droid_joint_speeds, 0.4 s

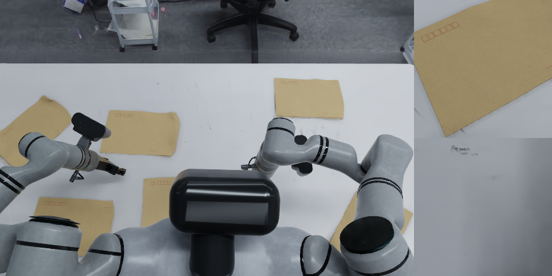R joints 48 95 -131 -107 -123 -96 340, 249 -132 47, 3 1 -100, -100 -7 -3, 47. L joints -8 -72 110 108 119 68 -182, 300 294 49, 27 -17 -95, -49 -87 1, 63. Camera -49 7 944, 45 1 -89, 1 -100 0

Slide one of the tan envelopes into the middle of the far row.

[-0.41, -0.20, 0.24, -0.15, -0.06, -0.08, 0.08, 0.28, 0.06, -0.13, -0.05, -0.34, -0.23, -0.51, 0.71, 0.00]
